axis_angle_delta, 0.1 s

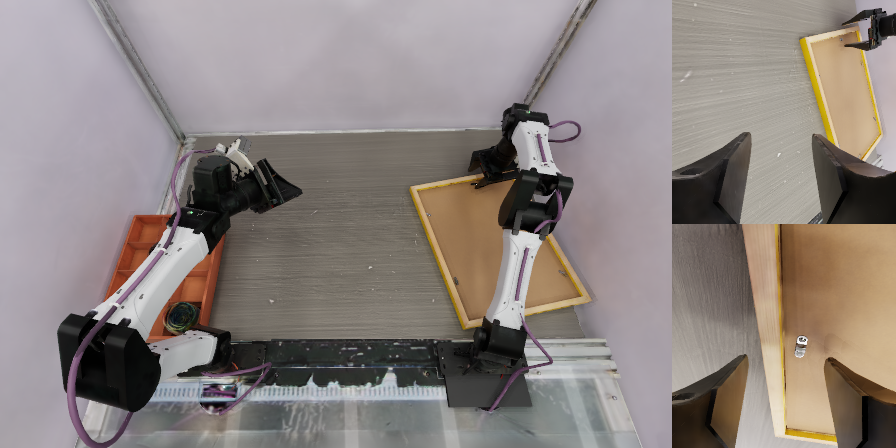R 514 -399 36, 14 -3 -99, -97 -19 -14, 58. L 332 136 230, 69 -59 -42, -17 -69 70, 48. Camera -115 14 859, 50 2 -87, 0 -100 -2

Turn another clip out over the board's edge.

right position: 0.0 0.4 -2.3; rotation: 0.33 0.94 -0.07 1.6; gripper: 5.7
left rotation: -0.21 -0.61 -0.76 0.1; gripper: 4.8
